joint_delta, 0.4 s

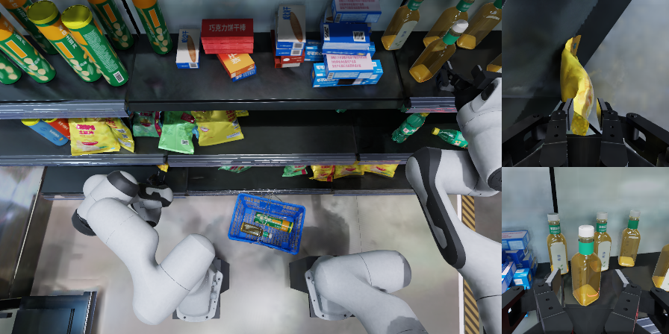R joints 8 -47 -35 -147 -34 179 -36, 464 -473 600, 95 -19 -26, -19 -98 -1, 62. L joints 50 81 -9 -96 -139 126 17, 506 534 -268, 87 8 -48, 35 59 73, 29. Camera 0 45 1150, 36 0 -93, -1 -100 0

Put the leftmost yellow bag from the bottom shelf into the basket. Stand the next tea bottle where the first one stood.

R500500500500500500497500 L483463492439516483503533
